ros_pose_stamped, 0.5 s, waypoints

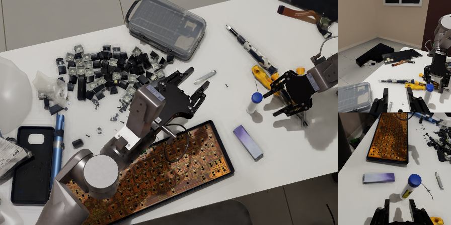R 354 -262 57, -11 79 -60, 96 23 13, 36. L 408 -97 169, 53 -84 -15, -84 -54 2, 33. Camera 113 31 1076, 26 -7 -96, -25 -97 0
right_pose: {position: {x: 0.3544, y: -0.2622, z: 0.0570}, orientation: {x: -0.529, y: -0.720, z: -0.322, w: 0.313}}
right_gripper: {position: 0.0357}
left_pose: {position: {x: 0.4082, y: -0.0971, z: 0.1694}, orientation: {x: 0.669, y: -0.358, z: 0.566, w: 0.321}}
left_gripper: {position: 0.0334}

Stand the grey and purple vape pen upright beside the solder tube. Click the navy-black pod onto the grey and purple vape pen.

right_pose: {position: {x: 0.3108, y: -0.2636, z: 0.0763}, orientation: {x: -0.336, y: -0.887, z: -0.255, w: 0.187}}
right_gripper: {position: 0.0366}
left_pose: {position: {x: 0.3954, y: 0.0021, z: 0.1439}, orientation: {x: 0.776, y: -0.208, z: 0.561, w: 0.198}}
left_gripper: {position: 0.0341}
